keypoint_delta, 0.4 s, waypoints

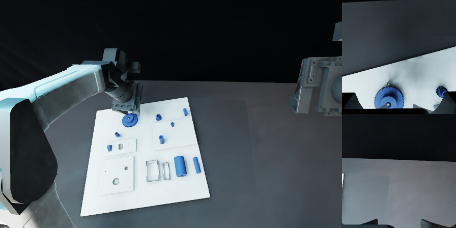R 280 328 232, 6 67 74, 100 0 -8, 73. L -189 504 357, 5 93 38, 99 0 -13, 44. Camera 561, -8 82 56, 100 9 0

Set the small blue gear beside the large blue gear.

R500500500495500500504500500 L570482488513498493527497515
